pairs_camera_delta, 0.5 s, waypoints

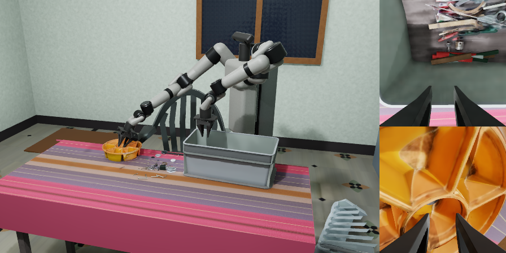R -375 103 1981, -42 90 16, -78 -26 -57, 29. L 75 40 1731, 1 94 34, 95 10 -31, 24. Camera 835, 0 -94 -34

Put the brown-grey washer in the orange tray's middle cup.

R: position x=+41 y=-29 z=-36 rotation rx=+0.3 ry=+8.2 rz=-2.6 grip=-1 | L: position x=+0 y=+0 z=+0 grip=+1
